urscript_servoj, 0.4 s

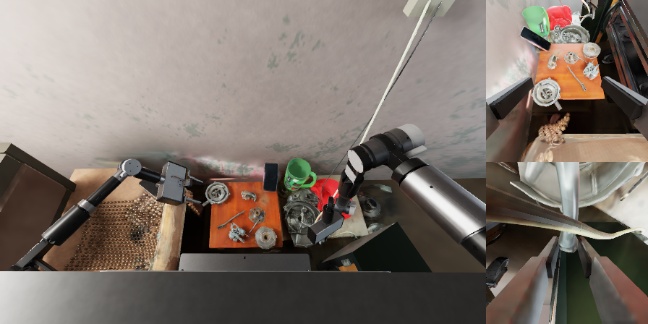R joints 163 -103 -111 75 37 19 -50, 342 -361 66, -26 -16 -95, 49 -87 1, 20. L joints -94 -73 120 -91 -58 66 71, 499 193 266, 1 -71 -71, -100 -1 -1, 82. Torso joints 335. Base. Camera 146 0 1081, 52 1 -85, 0 -100 -1
servoj([2.8451, -1.8052, -1.9311, 1.3176, 0.6539, 0.3291, -0.8778]) # right
rq_move(191) # right
servoj([-1.6469, -1.2763, 2.1021, -1.5856, -1.0203, 1.1545, 1.2308]) # left
rq_move(1) # left
set_torso([0.335])
set_base([0.000, 0.000, 0.0000])

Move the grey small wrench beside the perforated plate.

servoj([2.8466, -1.7821, -1.9123, 1.3338, 0.6858, 0.3316, -0.8511]) # right
rq_move(211) # right
set_base([0.000, 0.000, -0.0001])
